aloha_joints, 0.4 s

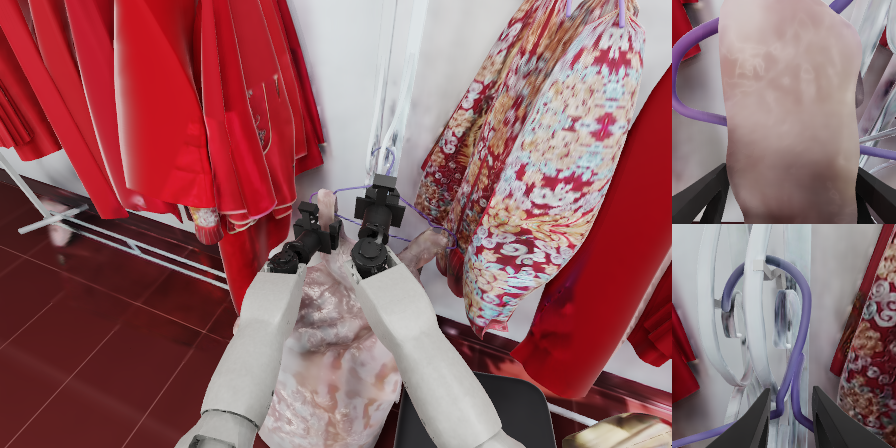R joints -19 -1 26 85 -6 -5 -40, 754 -60 1007, 96 -24 12, -24 -97 -4, 25. L joints 21 4 -12 -66 13 7 17, 799 71 840, 88 -44 -15, -42 -89 16, 68. Torso joints -310. Base. Camera 158 60 1476, 71 -1 -71, 0 -100 2
[0.360, 0.062, -0.205, -1.159, 0.234, 0.122, 0.289, 0.76, -0.331, -0.009, 0.459, 1.483, -0.109, -0.087, -0.700, 0.28, -0.310, 0.000, 0.000, 0.000]

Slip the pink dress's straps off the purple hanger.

[0.360, 0.062, -0.205, -1.159, 0.234, 0.123, 0.288, 0.66, -0.341, -0.009, 0.459, 1.459, -0.106, -0.069, -0.699, 0.29, -0.310, 0.000, 0.000, -0.001]
